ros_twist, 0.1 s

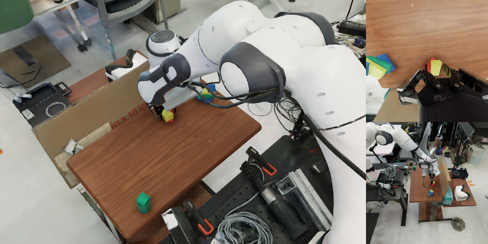R 674 -30 31, 0 0 -100, 4 100 0, 55. Camera 52 404 972, 47 -38 -79, -63 -77 0

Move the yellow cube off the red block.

twist: {linear: {x: 0.000, y: 0.000, z: 0.000}, angular: {x: 0.00, y: 0.00, z: 0.00}}
gripper: {position: 0.052}
